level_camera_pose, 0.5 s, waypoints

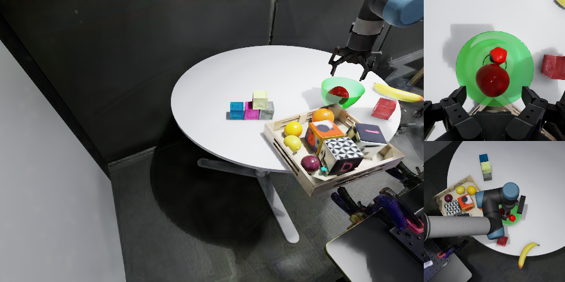R 466 412 698, 0 100 0, 85 0 -52, 85. Camera 548, -6 71 70, 100 8 0
R616603425500600500585500448085

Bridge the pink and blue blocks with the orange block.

R650612410500600500581500442085
